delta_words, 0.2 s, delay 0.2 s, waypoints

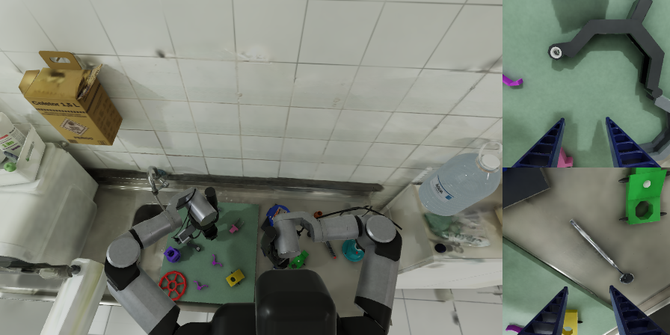R 58 1093 192, -8 100 -4, 62 2 -78, 49. L -192 1114 312, -6 100 -6, -59 1 81, 48. Camera 1170, -1 88 48, 100 1 0

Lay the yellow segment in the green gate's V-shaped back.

R left 35 up 1 near 9 tipnear 1 tipleft 1 open 1 L left 3 away 3 tipaway 0 open 1
